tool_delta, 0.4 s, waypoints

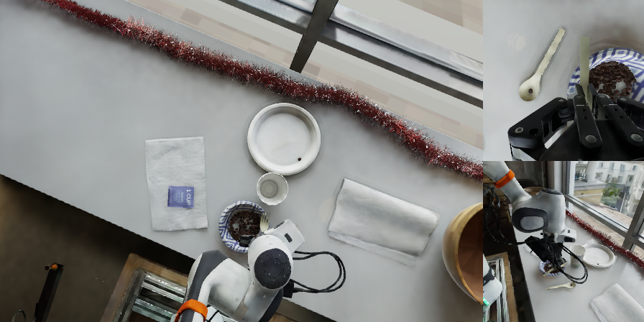R 68 987 -138, 2 100 1, -99 2 14, 10. Camera 1065, 1 100 8, 100 -1 0

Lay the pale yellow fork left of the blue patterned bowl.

R421641504498503543490
